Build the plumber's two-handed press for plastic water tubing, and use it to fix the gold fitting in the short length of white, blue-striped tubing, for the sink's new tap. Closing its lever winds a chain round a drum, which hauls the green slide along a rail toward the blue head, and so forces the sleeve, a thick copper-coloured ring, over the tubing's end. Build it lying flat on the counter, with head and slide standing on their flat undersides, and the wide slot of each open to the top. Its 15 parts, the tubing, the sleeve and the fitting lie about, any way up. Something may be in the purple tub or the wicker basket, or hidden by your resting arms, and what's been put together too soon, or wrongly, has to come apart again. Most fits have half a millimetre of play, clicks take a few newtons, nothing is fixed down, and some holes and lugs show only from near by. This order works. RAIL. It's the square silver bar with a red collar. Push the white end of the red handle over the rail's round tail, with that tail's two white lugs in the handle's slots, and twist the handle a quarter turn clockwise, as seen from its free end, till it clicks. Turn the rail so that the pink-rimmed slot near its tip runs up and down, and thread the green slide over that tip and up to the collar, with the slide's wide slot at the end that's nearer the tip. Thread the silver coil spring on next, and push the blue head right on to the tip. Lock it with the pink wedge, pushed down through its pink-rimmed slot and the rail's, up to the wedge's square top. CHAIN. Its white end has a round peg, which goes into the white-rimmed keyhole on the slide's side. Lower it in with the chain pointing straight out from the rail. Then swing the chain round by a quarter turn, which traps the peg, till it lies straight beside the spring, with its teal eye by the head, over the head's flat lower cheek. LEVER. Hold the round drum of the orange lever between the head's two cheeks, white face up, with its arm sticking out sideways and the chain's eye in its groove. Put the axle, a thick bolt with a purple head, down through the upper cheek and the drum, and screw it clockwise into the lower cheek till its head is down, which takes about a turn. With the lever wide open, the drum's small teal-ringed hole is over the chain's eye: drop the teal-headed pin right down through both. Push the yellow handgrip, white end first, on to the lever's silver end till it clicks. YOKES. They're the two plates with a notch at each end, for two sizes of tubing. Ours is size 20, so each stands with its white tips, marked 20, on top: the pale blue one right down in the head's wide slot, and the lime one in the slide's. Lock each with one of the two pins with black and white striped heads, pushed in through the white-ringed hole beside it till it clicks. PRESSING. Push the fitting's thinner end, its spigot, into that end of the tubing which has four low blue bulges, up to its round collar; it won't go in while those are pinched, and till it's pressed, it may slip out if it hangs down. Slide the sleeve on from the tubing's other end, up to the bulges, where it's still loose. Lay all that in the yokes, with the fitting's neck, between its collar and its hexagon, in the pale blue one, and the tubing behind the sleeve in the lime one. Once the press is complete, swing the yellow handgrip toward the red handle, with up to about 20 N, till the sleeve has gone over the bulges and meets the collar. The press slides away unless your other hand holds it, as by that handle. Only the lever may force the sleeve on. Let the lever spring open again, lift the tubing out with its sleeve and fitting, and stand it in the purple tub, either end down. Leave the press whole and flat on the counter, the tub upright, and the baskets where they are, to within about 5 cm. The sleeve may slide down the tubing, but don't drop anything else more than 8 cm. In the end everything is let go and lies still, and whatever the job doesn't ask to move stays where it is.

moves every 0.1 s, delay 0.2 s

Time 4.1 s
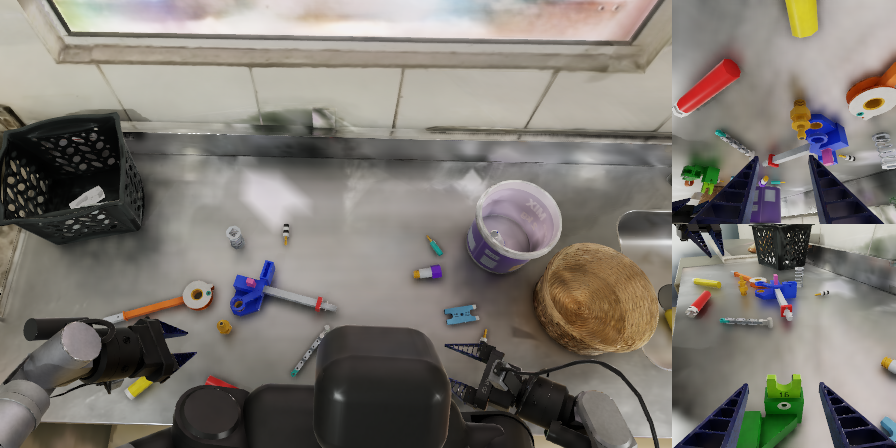C566 R558772294412523542543500590061e619717207 L433768302544587522450503586044e397668235

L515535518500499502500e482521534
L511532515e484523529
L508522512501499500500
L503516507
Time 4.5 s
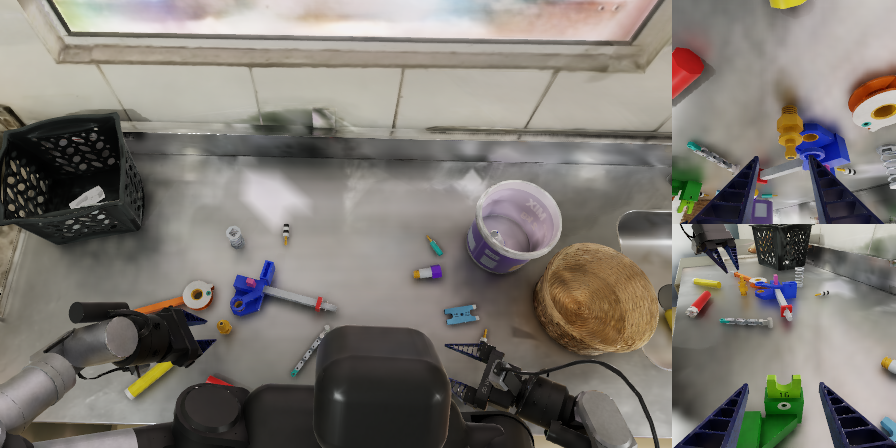C566 R558771294412523542543500590061e619717207 L439781310541588523449501586044e392673246

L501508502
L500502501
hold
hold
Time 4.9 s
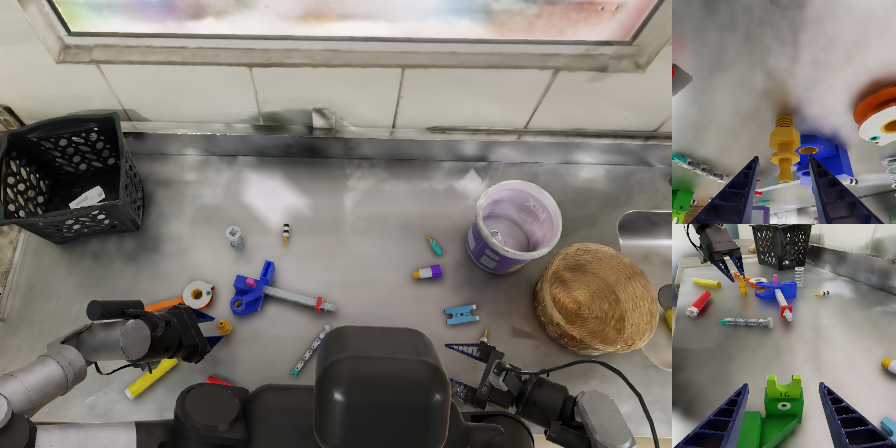C566 R558771294412523542543500590061e619718207 L440785312541588524448501585044e390677251

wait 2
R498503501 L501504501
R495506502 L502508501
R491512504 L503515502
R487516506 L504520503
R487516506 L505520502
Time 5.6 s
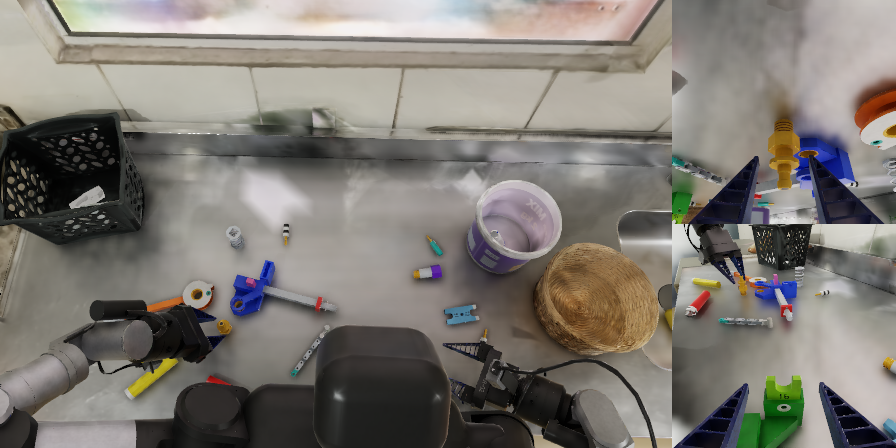C566 R556773295412523542543500590061e619719208 L441787312540588525448500585044e390678253

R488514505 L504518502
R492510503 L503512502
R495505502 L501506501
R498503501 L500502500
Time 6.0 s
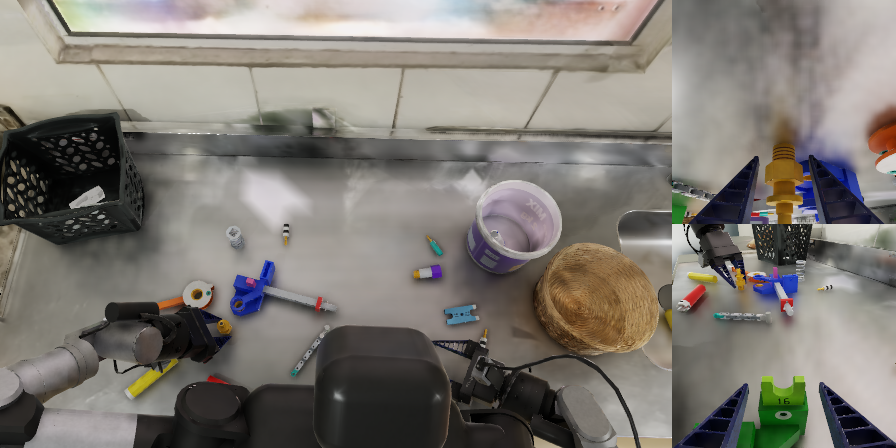C566 R551779297412523542543500590061e619724211 L443795313541588524448501585044e389683258

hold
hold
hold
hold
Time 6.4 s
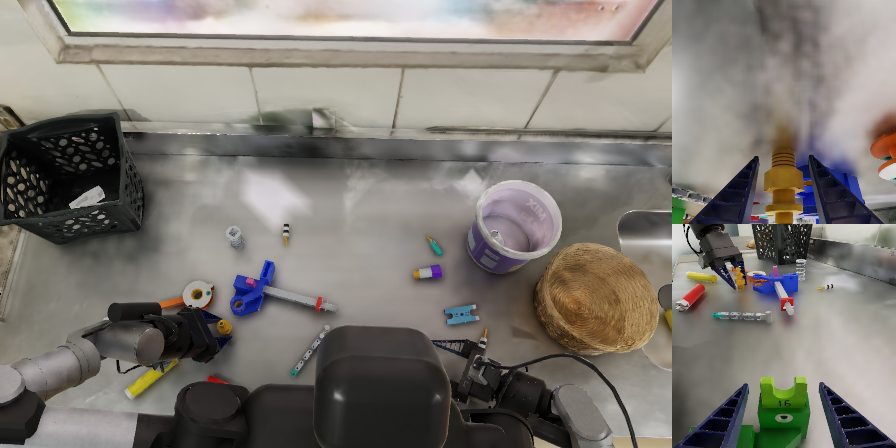C566 R551780298412523542543500590061e619725211 L443795313540588525448500585044e388684259

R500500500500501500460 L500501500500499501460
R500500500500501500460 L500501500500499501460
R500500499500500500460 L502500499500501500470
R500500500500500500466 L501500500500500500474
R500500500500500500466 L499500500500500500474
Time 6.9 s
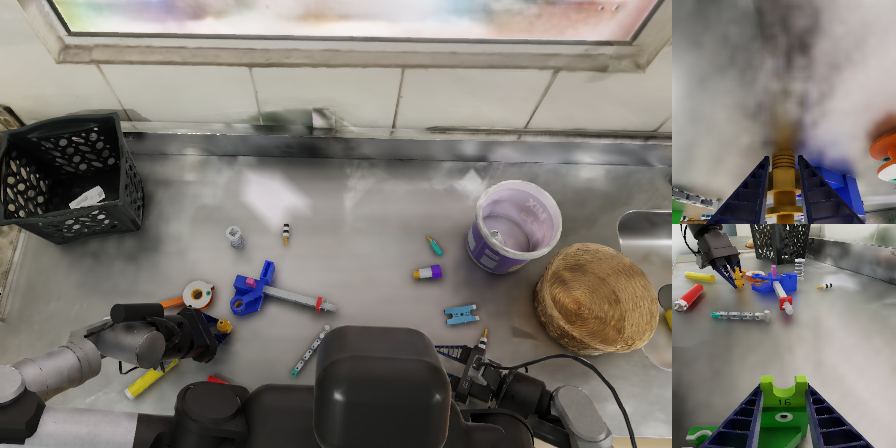C566 R551780298412523543544500590036e619725211 L443796313540588525448500585026e388684259

R500499500500500500466 L499500500500500500474
hold
hold
hold
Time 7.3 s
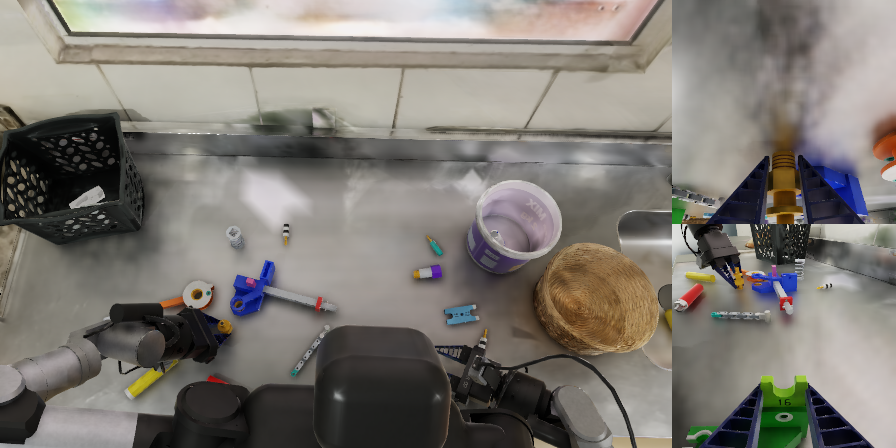C566 R551780298412523543544500590036e619725211 L443796313540588525447500585026e388684259

hold
R500498500
R500497500
R500494500
R500491500
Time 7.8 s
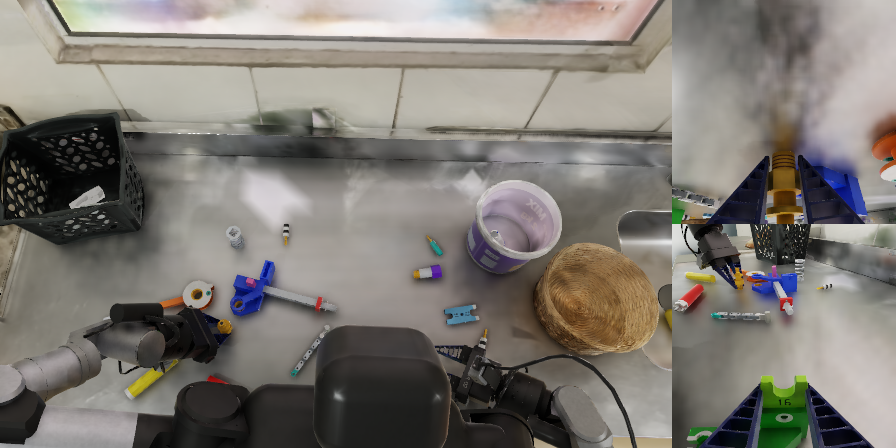C566 R551779298412523543544500590036e619724211 L443796313540588525447500585026e388684259

R500487500
R500485500
R500484500
R500484500
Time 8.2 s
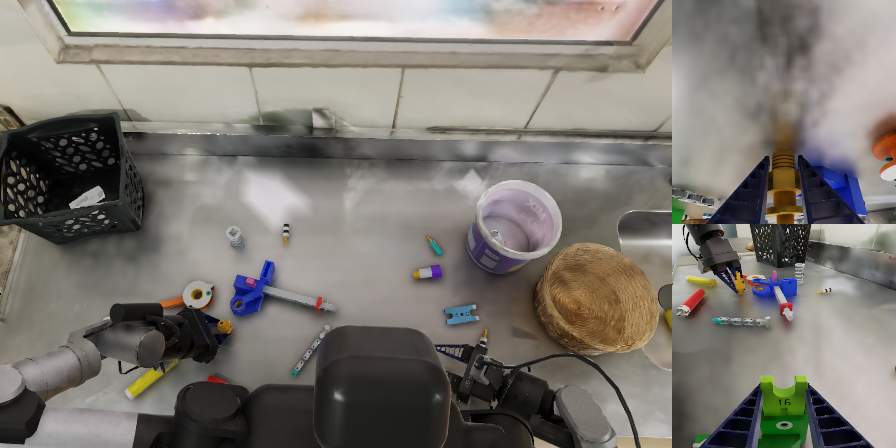C566 R551775297412523543544500590036e619721210 L443796313540588525447500585026e388684259

R500484501
R500484501
R500488500
R500491500
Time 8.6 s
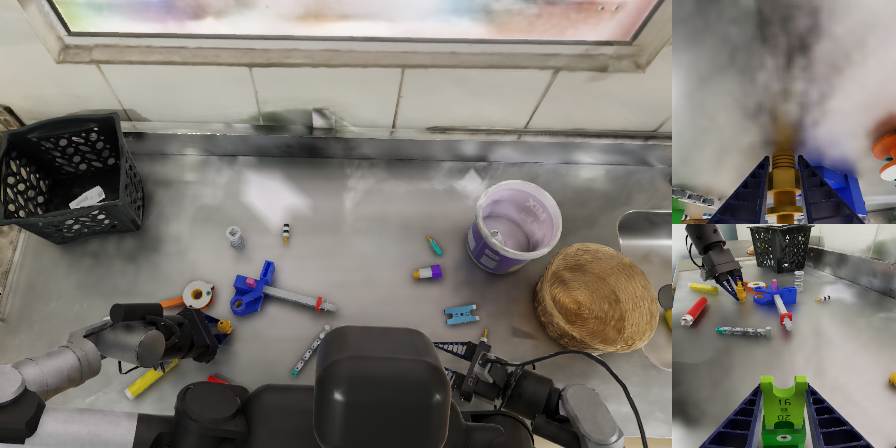C566 R551768298412523543544500590036e620717209 L443796313540588525447500585026e388684259

R500495500
hold
hold
hold
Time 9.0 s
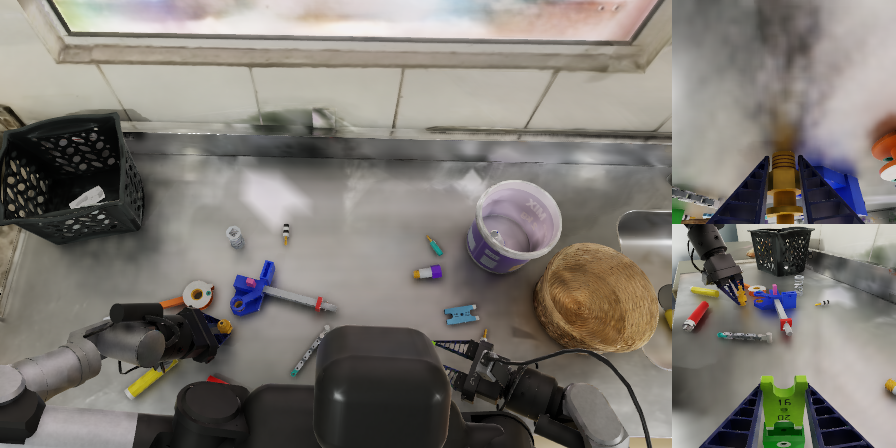C566 R551766298412523543544500590036e620716209 L443796313540588525447500585026e388684259

R499498503503499500490 L500497500
R498496505506497499490 L500494500
R494495509511495498490 L496491500502503503490
R491495511515493496490 L492490499504506506490
R487495515520490495490 L484490499506510509490
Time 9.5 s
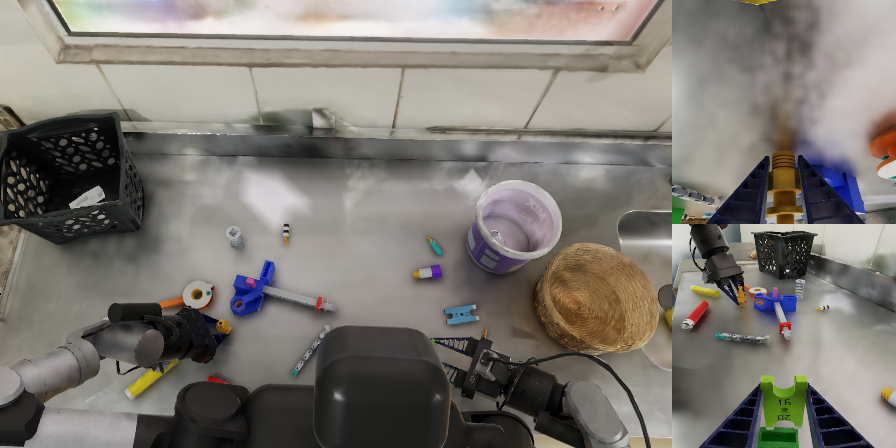C566 R550764300411521541540491591036e621719211 L442794313539589525449499586026e389682258

R483495518524487495490 L479490498507514512490
R479497520527485495490 L472492498510518517490e502493479
R476499520528484494490 L469495498512521519490e502495477
R474502518527484494490 L470496499512522519490
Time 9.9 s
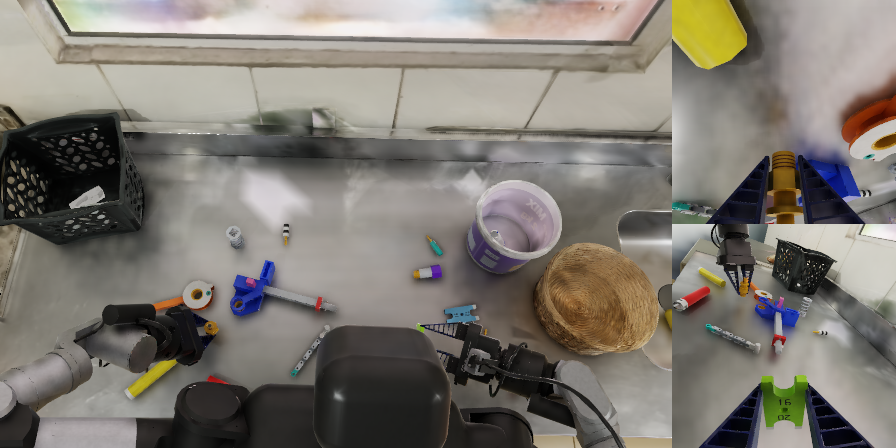C566 R544763307406517531521457588036e622729221 L432791312527592528469480593026e390678252

R472503517527483494490 L470496501511523520490
R471505515526482494490 L473495502511523519490
R472506514526482494490 L476496502511522518490
R473509513526482493490 L481495503511522517490
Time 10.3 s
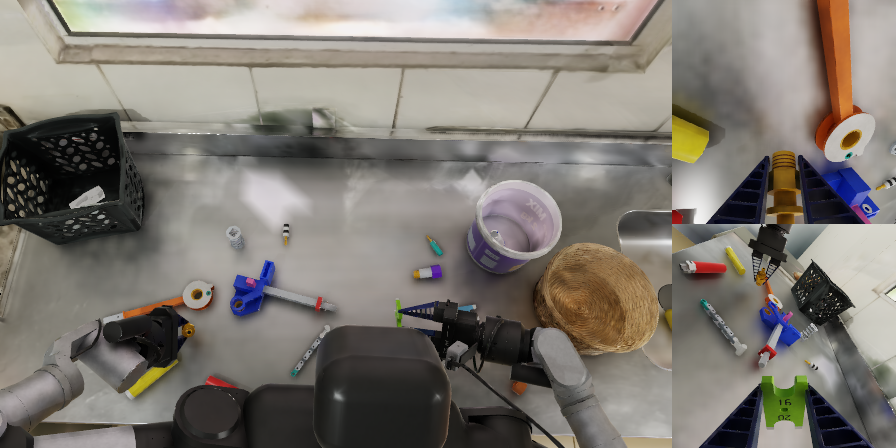C566 R533764314403519514495425566036e621740238 L419789313511591539510460591026e391675245

R474511512526481493490 L486494505511523517490
R476512512525480493490 L491494507512523517490e500508481
R477513512524481493490 L496494507512523516490e499511479
R480514512525481492490 L502493507512524515490
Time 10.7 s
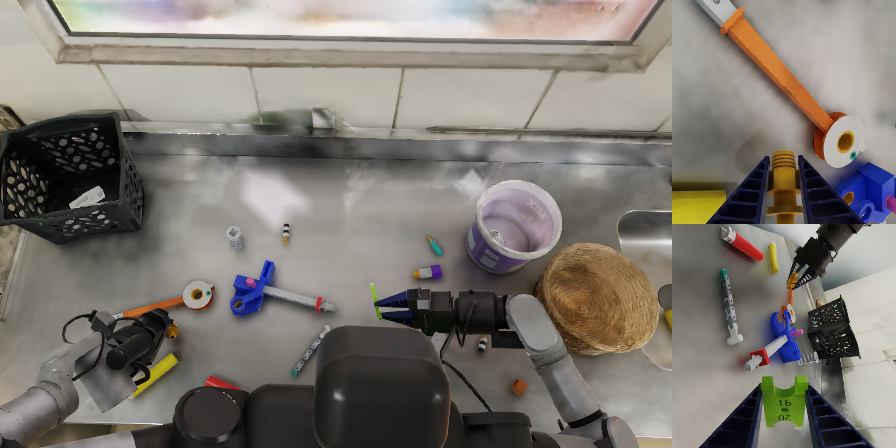C566 R523769319404528496472409529036e616747256 L411787315503585552550454573026e392676239

R483515511525480492490 L505493508512525515490
R487516513524479492490 L512494507513525515490
R490518515523479491490e486486543 L517495507514526515490
R494518518523480490490e488480542 L526496505514526513490
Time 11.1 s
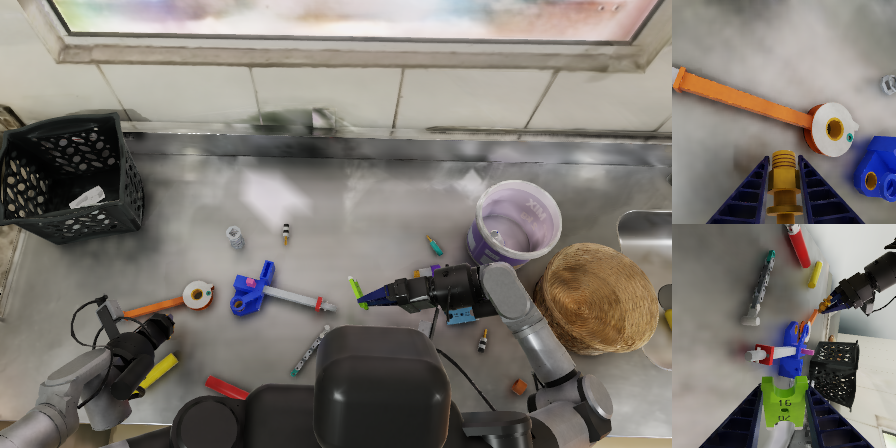C566 R517775324412544482458411484036e610747274 L412785318506575566582459540026e392681231

R498519519523480489490 L529496504514526513490
R502517521523479489490 L535497502515526512490
R503516524522479489490 L539498500515527512483
R507514528522480488490e485471533 L542500497515526510500
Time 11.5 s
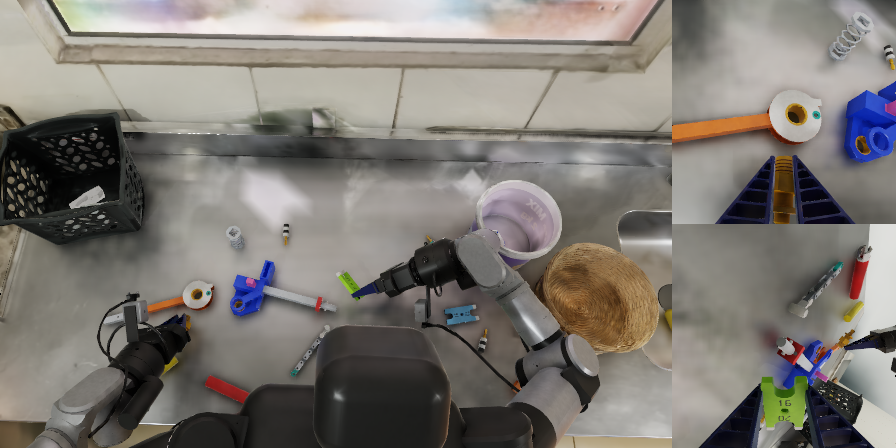C566 R516782332427564477457430443036e604741289 L423783319520562576597474496000e392692222

R510513530522479488490e486468531 L543501495515525510500
R500500500500500500490 L500500500500500500500
R500500500500500500490 L500500500500500500500
R505506503505494497490 L508500499504507505500
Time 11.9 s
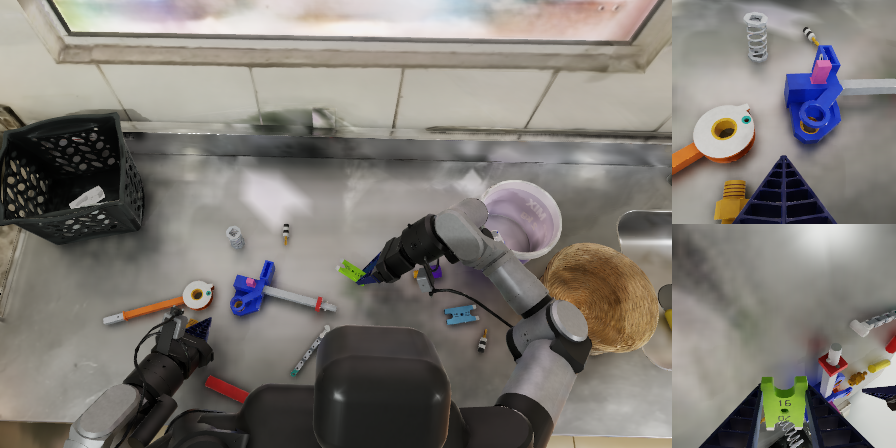C566 R517785340438576479462448423036e600733299 L434783318533554578594485471000e394702215

R500499508504497498490 L508500499502503500500
hold
hold
hold
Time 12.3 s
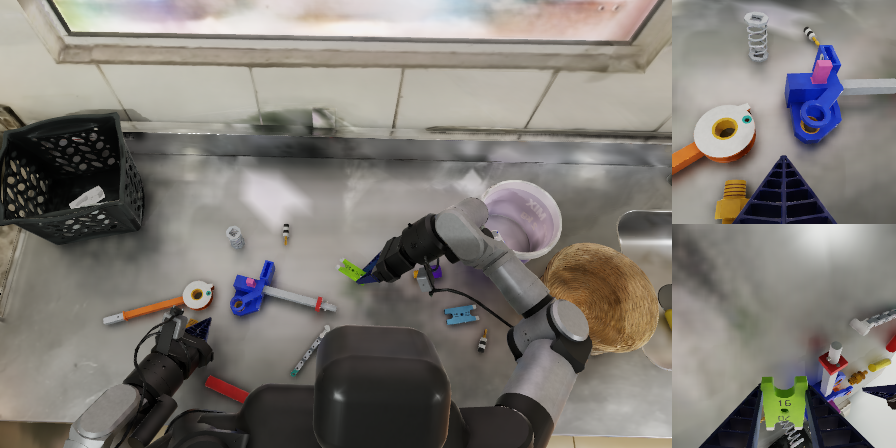C566 R519786341441578480465453419036e599732300 L436783317535553577593490465000e394702215

R502500503502497498490
R505499508504495496490
R510497520508491492490
R514497527512487489490e485468521
R516498535516484487490e483464522
R522503539519482485490
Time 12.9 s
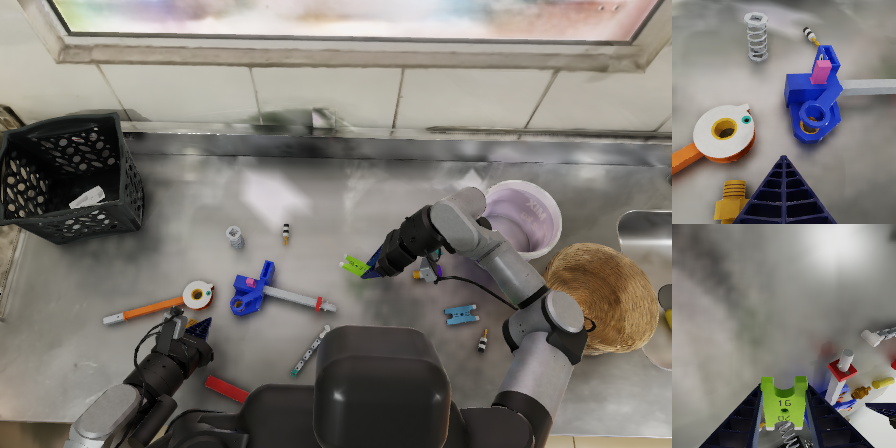C566 R522786346451585481471463412036e596728304 L436783317535553577593490465000e394702215

R519507536518484487490
R515508531516486490490
R511508522511490493490e494487505
R507505514507493496490e497487504
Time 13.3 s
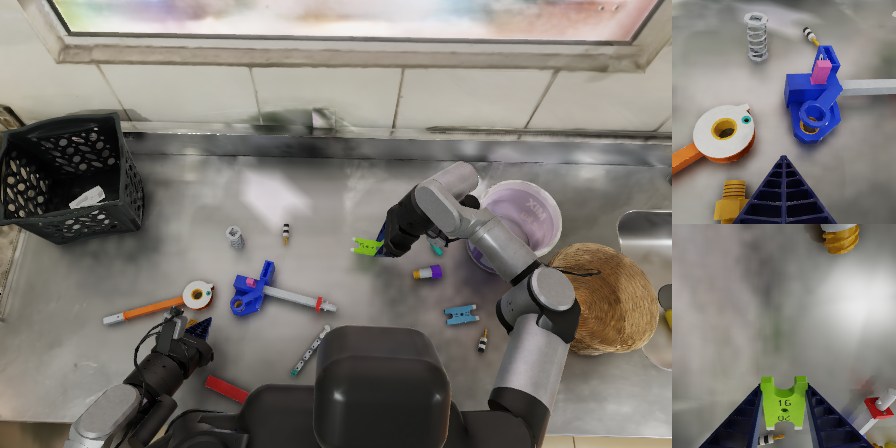C566 R530787361471596494490491401036e590718310 L436783317535553577593490465000e394702215

R506503508504497497490
R503501503
hold
hold
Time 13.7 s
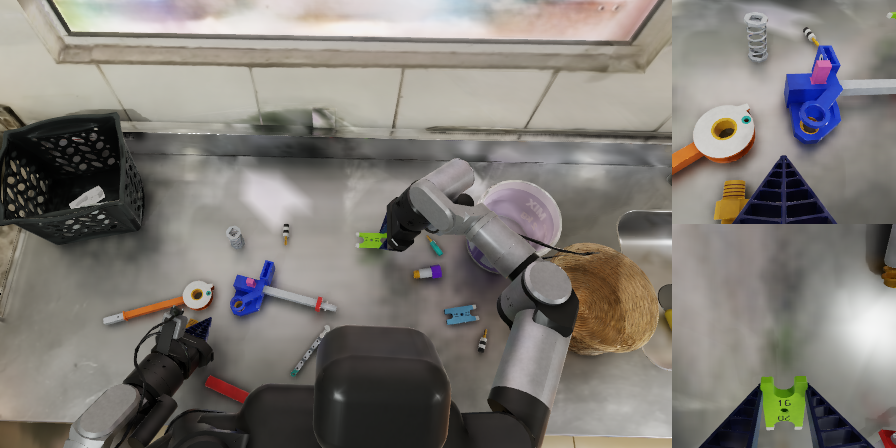C566 R533789366477597501498500400036e589715312 L436783317535553577593490465000e394702215

hold
R501503500
R502506500
R502512500
R502516500
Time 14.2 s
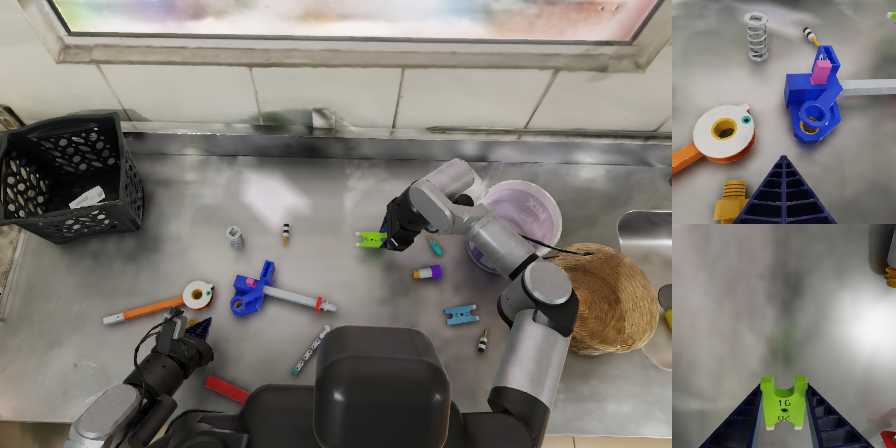C566 R533790366477597501498501400036e589716311 L436783317535553577593490465000e394702215

R501515499
R501512499e497499501
R500508500e497496502
R501504500
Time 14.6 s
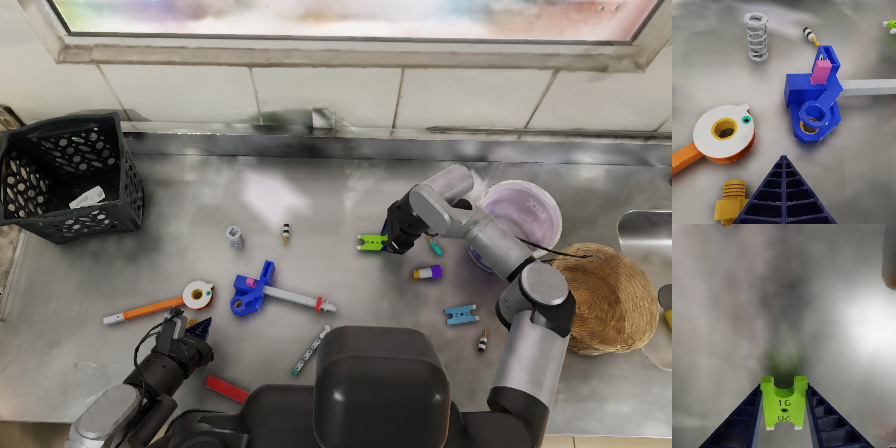C566 R533795366477597501498500400036e588717311 L436783317535553577593490465000e394702215

R501501501
hold
hold
hold
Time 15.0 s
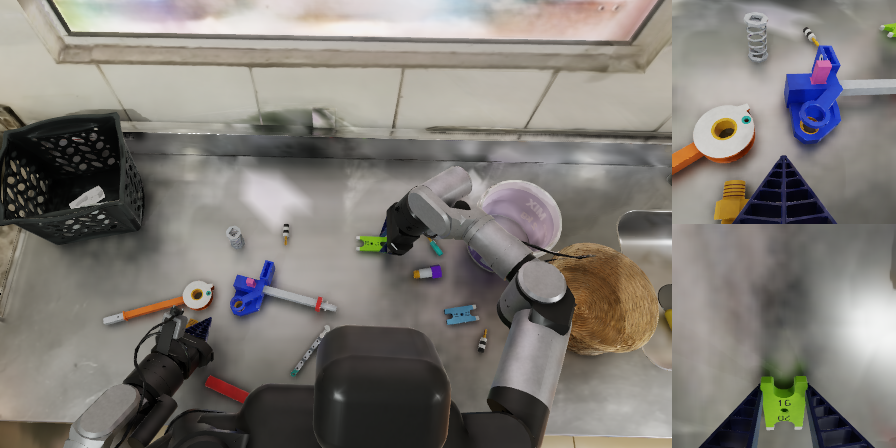C566 R533796366477597501498501400036e588716312 L436783317535553577593490465000e394702215

hold
R500501500499500500514 L500500500500500500540
R501500500499500500514 L500500500500500500540
R500500499499500500512 L500500500500500500530
L500500500500500500510
R500496499
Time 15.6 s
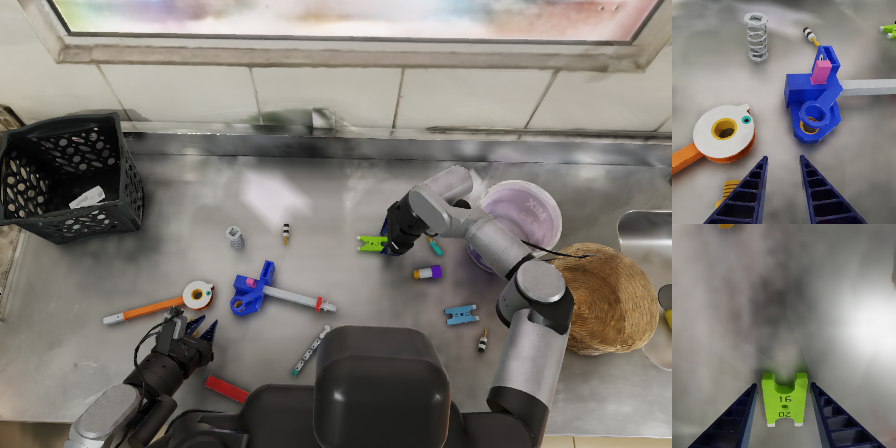C566 R534796366477597501498500400048e587716312 L436783317535553577593490465038e394702215

R500493500
R494486501500503503500
R488480501499505505500
R475473501498508509500
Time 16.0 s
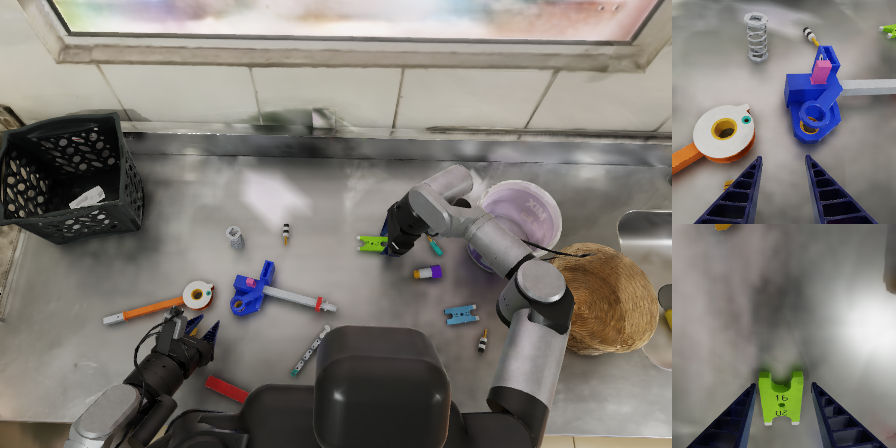C566 R533794366476597500496499400048e588715312 L436783317535553577593490465039e394702215

R466469502496512512500
R455466502494516516500
R447465501492519519500
R442464499489519521500
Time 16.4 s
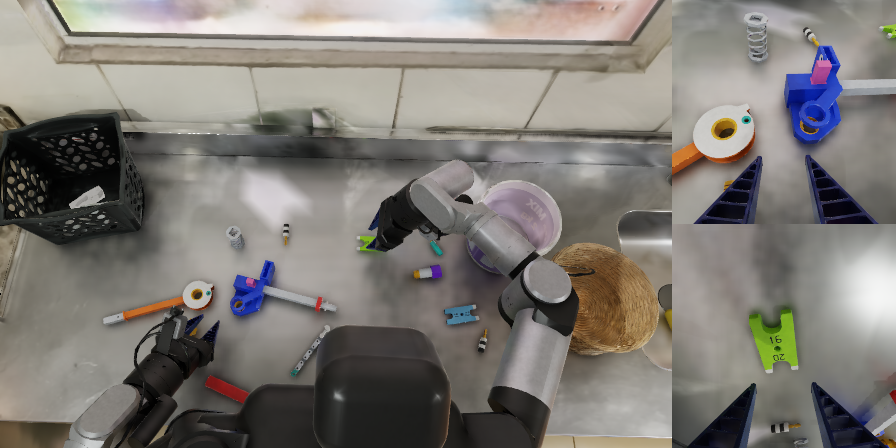C566 R520783366461592500479491403048e588715312 L436783317535553577593490465039e394702215

R444464499487520522500
R448461501485521521500
R452460500484520520500
R455458502483518520500
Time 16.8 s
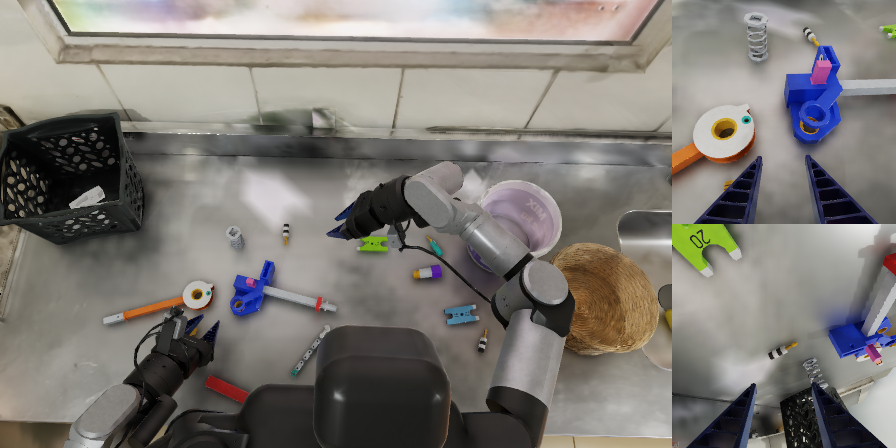C566 R498769367435576501457464417048e586717312 L436783317535553577593490465039e394702215

R459459501481517520500
R465458504480518520500
R468458504479517519500
R472459505478515518500
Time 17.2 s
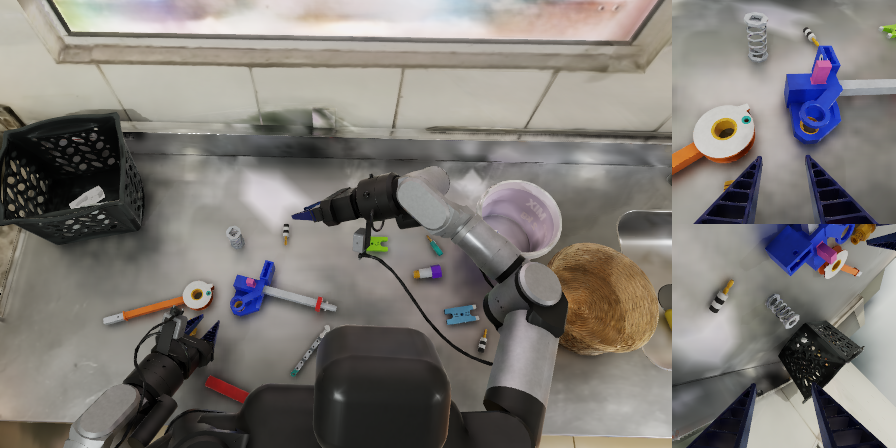C566 R481752368416554504453432444048e584719312 L436783317535553577593490465039e394702215

R474460506478514518500
R479462509477514518500
R481463508476514518500
R485465510475513517500
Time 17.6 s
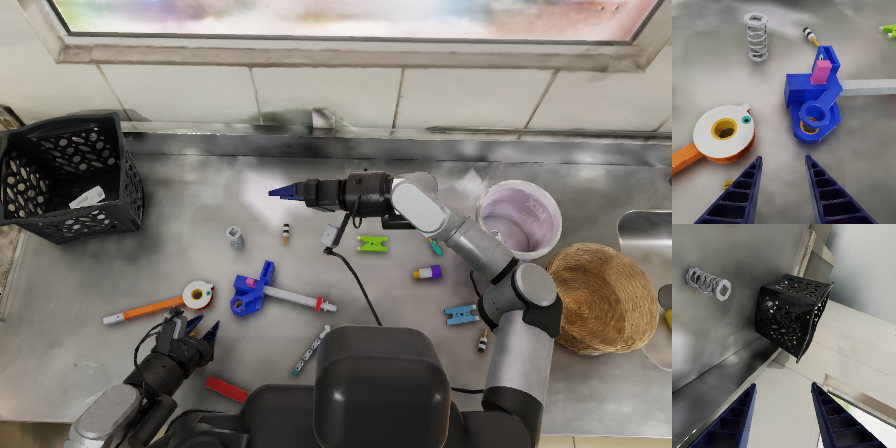C566 R470736371406532510466408481048e583721312 L436783317535553577593490465039e394702215

R487468509475511517500
R490472511475511516500
R491474511475511516500
R493476512474510516500e497499501
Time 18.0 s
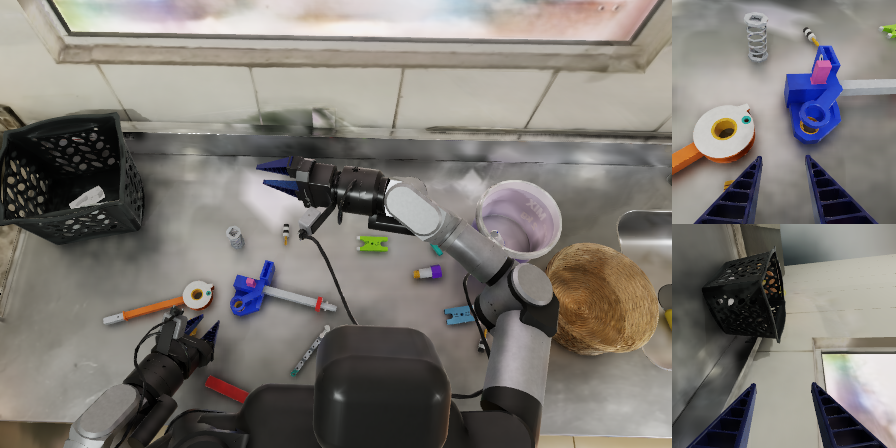C566 R465723376403512520492403522048e582721312 L436783317535553577593490465039e394702215

R496479513474510516500e498496501
R498481514474509516500
R498485512474508515500
R501488515473509515500
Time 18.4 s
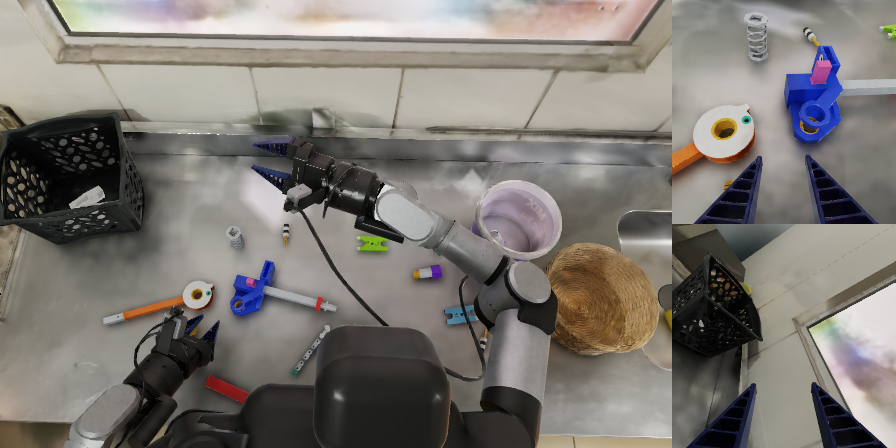C566 R463714381405498532521420557048e581719313 L436783317535553577593490465039e394702215

R501490513474508514500
R502495513474508514500
R502497513473508514500
R503502512473508514500
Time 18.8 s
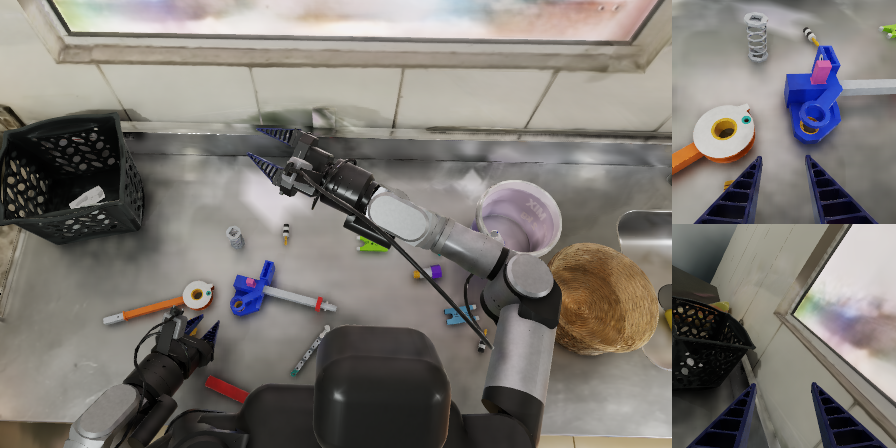C566 R464710387411492546545456578048e581712314 L436783317535553577593490465039e394702215

R504502512473508514500
R504507510472508515500
R505507509473508514500
R504512507473508514500
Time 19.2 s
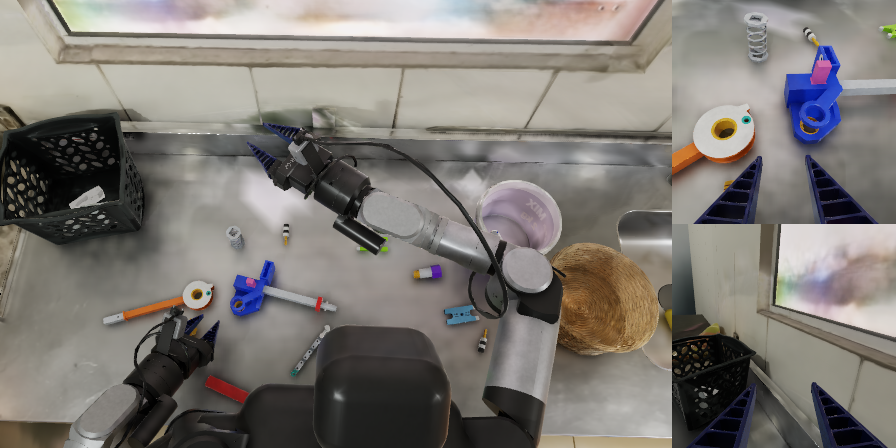C566 R465712392420494559559503581048e580707315 L436783317535553577593490465039e394702215

R504513506473509514500
R503517503472509514500
R502518500472508513500
R502521498472508513500 L499500502499500501500
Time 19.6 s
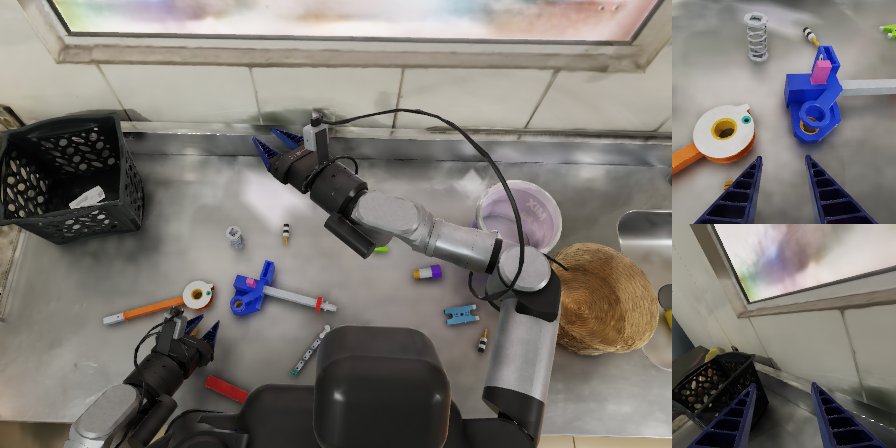C566 R468718395429503570563547562048e578705316 L436783317535553577593490465039e394702216

R503523497472509513500 L497500505497500501500
R502525493472510513500 L496500511494500502500
R503525491472511512500e497512500 L495501515493500503500
R502528487472511512500e496514500 L496502519491501504500
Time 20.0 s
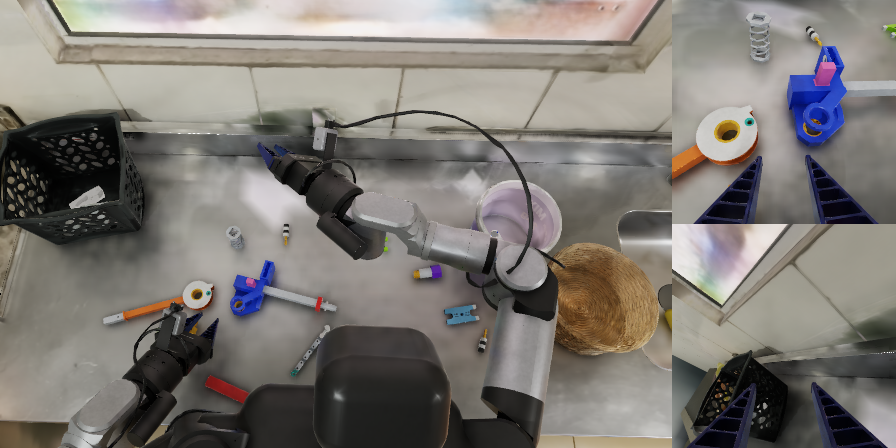C566 R469729394437520575556578527048e577706316 L435783320534556575593489466039e391698223

R503528485472511512500 L495503522490501504500
R503530481471512510500 L496503522491501504500
R503530479471512509500 L497504521491501504500
R503530475472513508500 L499504518492501504500
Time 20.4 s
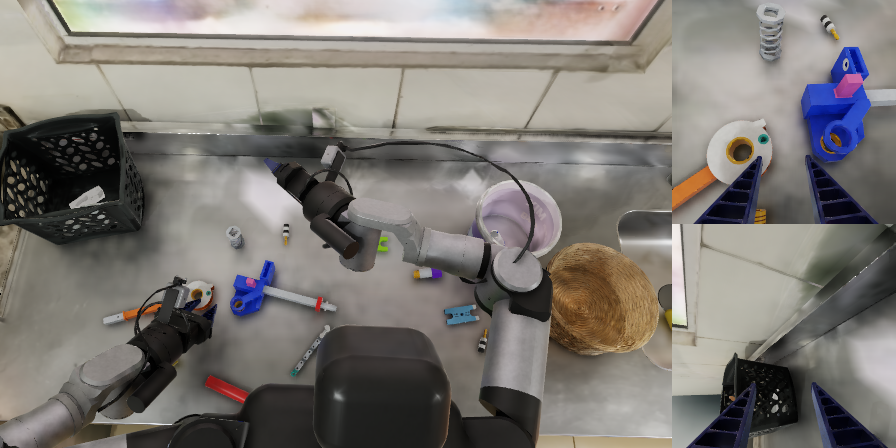C566 R471743387445541572543589482048e576711316 L434784329531567567594489467039e388687243

R505531473472514508500e495519498 L500503516493501503500
R504531467471514507500e494520498 L501502514494500503500
R506532465471515505500 L501500514494500503500
R507529461472516503500 L504500513493500503500
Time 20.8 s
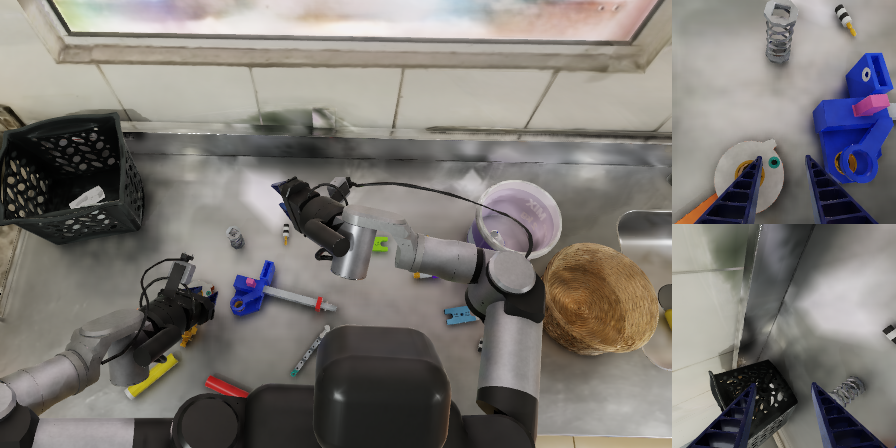C566 R473755377451561563527579445048e574715315 L434785335529575560594490467039e388683255

R509529458472516502500 L504499515493500503500
R511526454472516500500 L508497517492501503500
R513526452472517499500 L509495520490500504500
R514522451474516497500e493517496 L513492520487500505500
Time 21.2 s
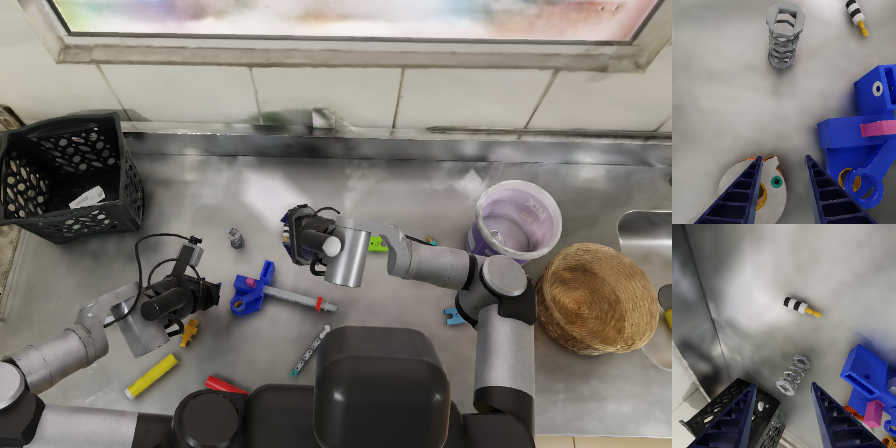C566 R477770358463584540503544410049e571721315 L435785340524583550595491469039e389685265

R517521451476516495500e493518495 L515489520485501505500
R513516457480513496500 L519486518483501506500
R512513464483510496500 L520485515481500507500
R509507476488508496500 L522483509478500508500
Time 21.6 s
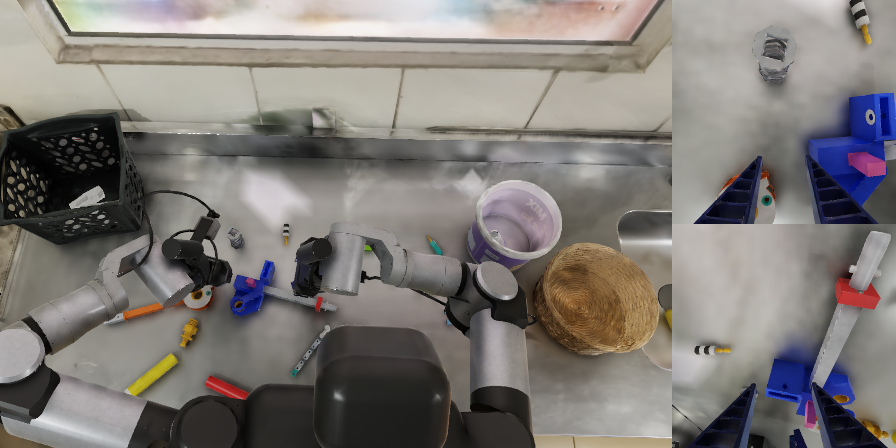C566 R484779337474595516482511402049e569726313 L441782346517594529595492471039e395689281

R505504484493505497500 L521483504476500509500
R501501493497502499500 L521484498475500509500
R500500498 L519486494475500509500
Re503493502 L516491491476500509500
